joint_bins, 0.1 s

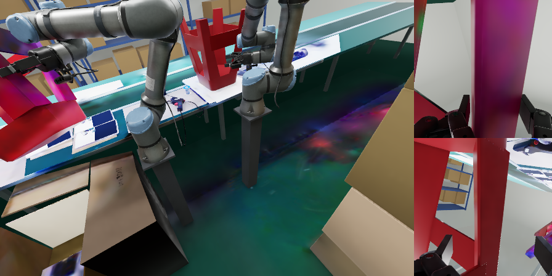R joints -118 -83 -138 -154 190 -28, 291 -312 976, 60 79 -5, -78 58 -21, 87. L joints -31 -64 -111 -181 199 16, 53 622 1241, -64 76 2, -74 -63 23, 55. Camera -719 293 1364, 71 -28 -65, -46 -88 -13

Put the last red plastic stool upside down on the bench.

128 128 128 128 128 128 255 108 124 127 129 129 125 41
